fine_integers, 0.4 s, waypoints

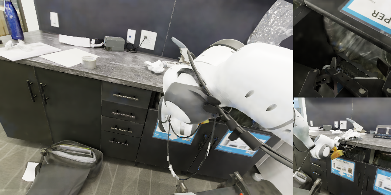R 681 -146 -132, 62 -59 -52, 26 78 -58, 88. Camera 26 377 372, 80 -26 -54, -18 -97 18
68066,-14568,-13160,286,22502,-8647,8820

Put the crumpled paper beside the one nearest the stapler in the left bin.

62905,-3553,-4283,2389,24126,-4573,8818
